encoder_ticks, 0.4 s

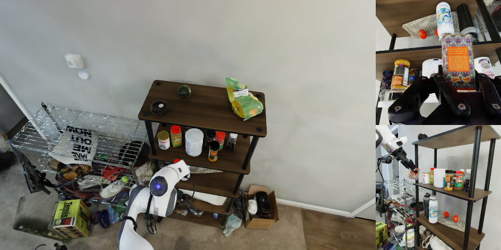R joints -14 -39 25 -145 15 153 7, 515 105 469, 67 0 -75, 5 100 4, 45. Camera -20 -75 1469, 63 15 -76, 23 -97 0
1891,1605,2336,395,2224,3784,2125,45

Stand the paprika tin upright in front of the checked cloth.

1855,1609,2399,290,2216,3920,2166,32
